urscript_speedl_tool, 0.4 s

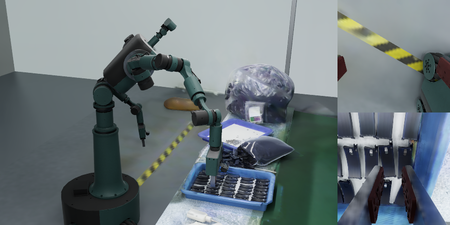R 176 792 1372, 0 100 1, -25 1 -97, 15. L -187 1198 2647, 10 99 2, 14 1 -99, 86. Base. Camera 864, 0 34 94, 100 0 0

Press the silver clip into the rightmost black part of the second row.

speedl(in_tool([-0.067, -0.030, -0.095, -0.01, 0.01, 0.10]), a=5) # right
rq_move(207) # right
speedl(in_tool([-0.001, 0.000, 0.000, 0.00, 0.00, 0.00]), a=5) # left
rq_move(0) # left
set_base([0.000, 0.000, 0.000])
